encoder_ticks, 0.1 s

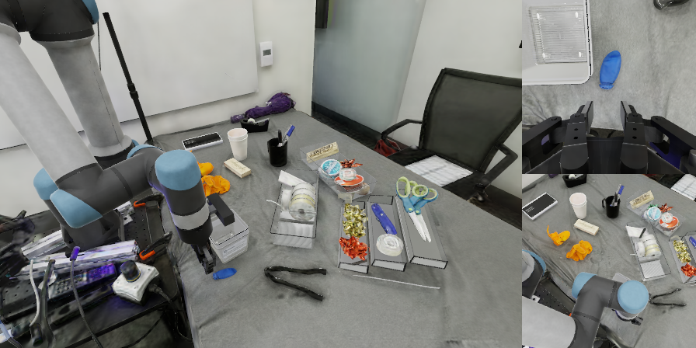R joints -247 -84 138 -144 -90 -74, 268 -293 79, -1 1 -100, 12 -99 -1, 33. Camera 245 -734 616, 33 75 -57, 89 -44 -7
-764,1098,3617,410,1021,1209,33

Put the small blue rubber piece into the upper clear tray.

-766,1102,3616,400,1023,1208,33
